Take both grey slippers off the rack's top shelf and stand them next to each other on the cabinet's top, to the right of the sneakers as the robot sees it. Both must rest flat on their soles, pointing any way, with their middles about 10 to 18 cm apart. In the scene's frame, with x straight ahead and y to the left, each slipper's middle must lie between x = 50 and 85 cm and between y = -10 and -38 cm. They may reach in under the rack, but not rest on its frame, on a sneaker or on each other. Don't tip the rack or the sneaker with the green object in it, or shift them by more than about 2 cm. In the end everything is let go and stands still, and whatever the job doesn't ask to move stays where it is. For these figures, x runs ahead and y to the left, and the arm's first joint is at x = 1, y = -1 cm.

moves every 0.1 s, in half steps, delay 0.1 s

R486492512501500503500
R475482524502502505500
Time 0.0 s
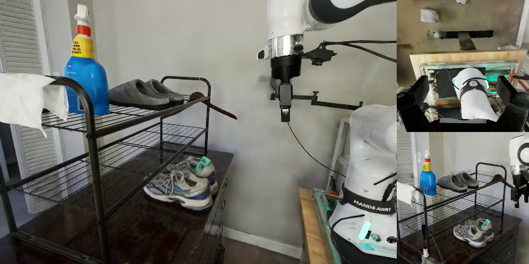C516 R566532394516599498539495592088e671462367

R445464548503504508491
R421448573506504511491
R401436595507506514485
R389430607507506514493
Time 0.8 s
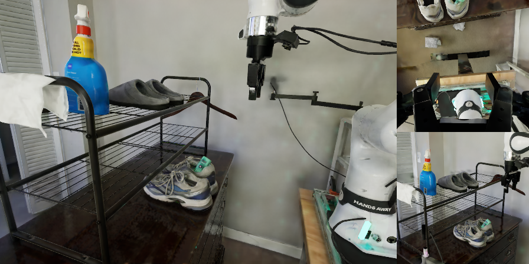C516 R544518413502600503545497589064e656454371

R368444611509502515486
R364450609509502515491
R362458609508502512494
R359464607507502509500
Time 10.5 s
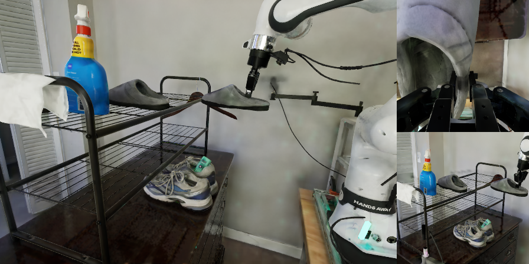C516 R551526452485599505536501593017e653453373

R517666527507488503490
R515666530506488502490
R515664530506488502490
R516664533506488501490
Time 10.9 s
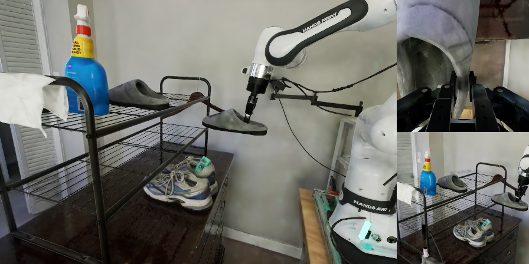C516 R552550455484599505533501594017e650451377

R514664532506488501490
R503662534504486500490
R490662535504486502490
R461640536504488502490
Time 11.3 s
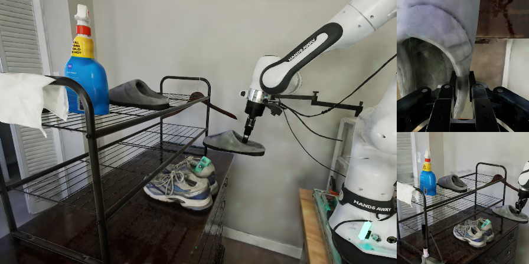C516 R554573460484599505530500595017e637449386

R440620539504490502490
R414588544504492500490
R397562552504492500490
R387542556506494501490
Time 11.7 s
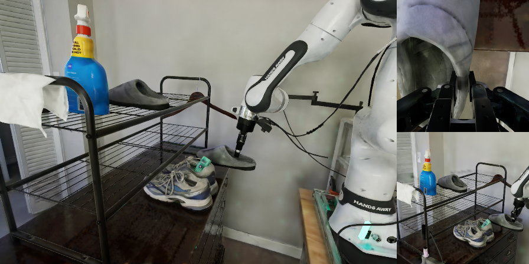C516 R546589464484599504528501596017e618450397

R382532556506494501490
R394532550506494501490
R406534542504494500490
R433538530
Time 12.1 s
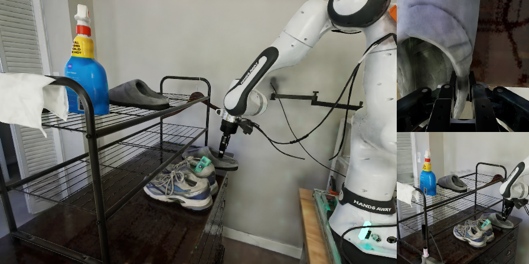C516 R529593470483598505527499596017e602455402

R456540522
R477540514
R489538511
R499524508
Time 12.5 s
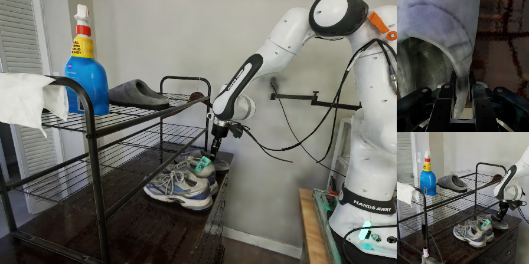C516 R522599473484599505527499596017e593460405

R502514510
R502504510
R505502509
R506502507
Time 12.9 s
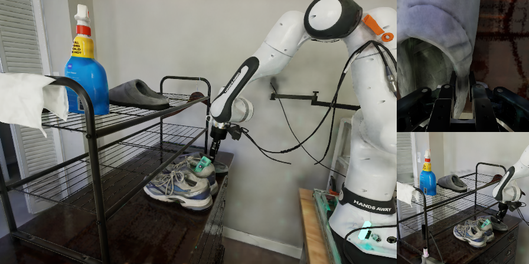C516 R521601473485599505526499596017e591461406

R506502507
R504502506
R503502503
hold
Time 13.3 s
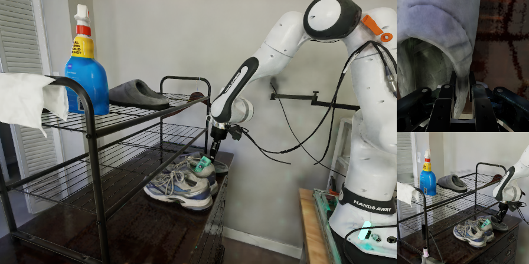C516 R521601474484599505525499597017e591461406

R503500497
R506500496
R506500496
R506500496
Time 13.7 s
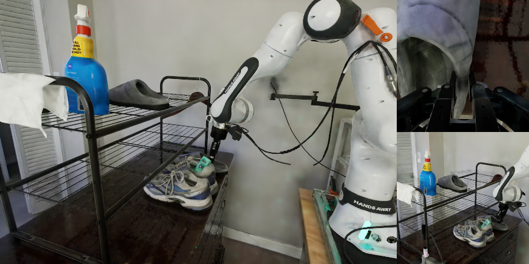C516 R521601474483598506525498597017e591461406

R506500496
R506500496
R506500496
R506500496
R504500495
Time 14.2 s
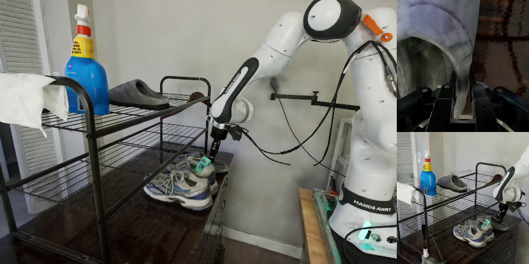C516 R521601474483598506525498597017e591461406

R503500497
R503500497
hold
R501500498498500499518
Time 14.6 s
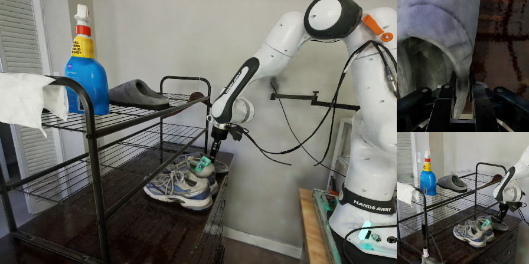C516 R521601474483598506525498597017e591461406

R501500498498500499518
R501500498498500499518
R497498501500500500511
R494494504
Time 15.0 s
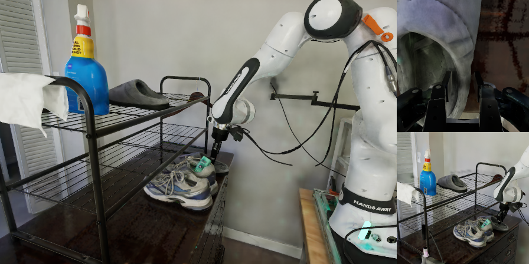C516 R522602473484599506525498597034e591461406

R494494504
R494494504
R494494504
R494496504
R495498502
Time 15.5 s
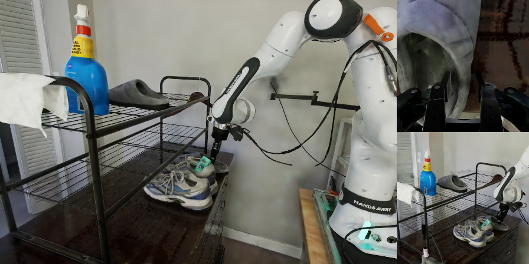C516 R522601474484598506525498597035e591461406

R497500503
hold
R503484499
R505466498
R510432491
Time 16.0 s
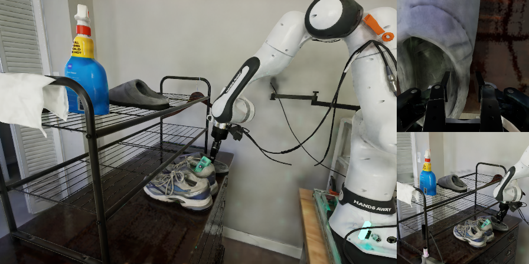C516 R521600474483598506525498597035e592460406

R516402487
R513378469498506499500
R510366450498508499500
R504364425500510500500
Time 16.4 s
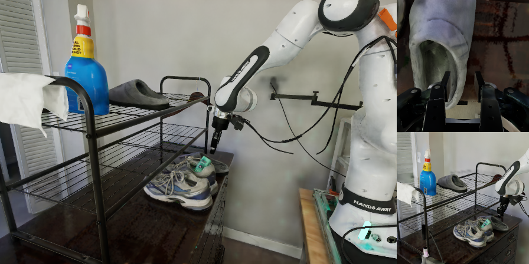C516 R521587474483598506524498597035e600456402

R499368410500512500500
R499374402499514502505
R497376401499514502505
R496378403502514501506
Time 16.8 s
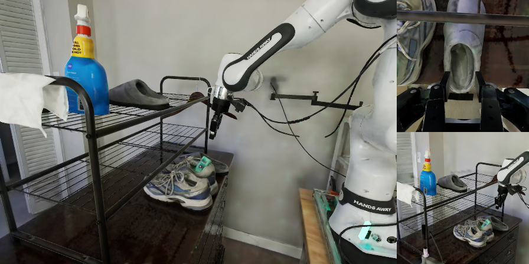C516 R519566463483598506527499596038e615450396

R494378406502514501500
R493378410502514501500
R489378413502514501500
R485376418503516499500
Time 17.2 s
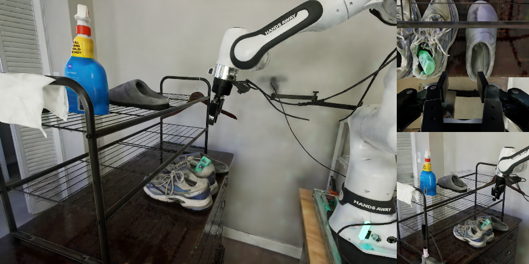C516 R516547449481598506531501595042e629448390

R482376420504516500500
R469380424505516498506
R460384426505516498506
R438394430505518498506
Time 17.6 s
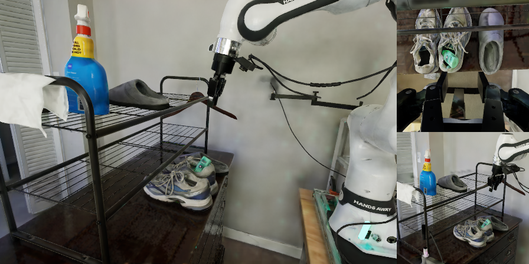C516 R513527436480598506536501593046e636448386

R422402434503518497500
R396420443503518497500
R375436451503518497500
R352460461503516497500
